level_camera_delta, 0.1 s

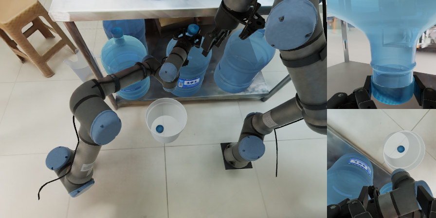R 174 469 460, -14 99 1, -72 -9 -69, 68. L 150 606 727, 44 0 90, -90 0 44, 57. Camera 1181, 0 90 43, 100 0 0

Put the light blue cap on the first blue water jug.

R500500500500500500499 L500502500500500500483
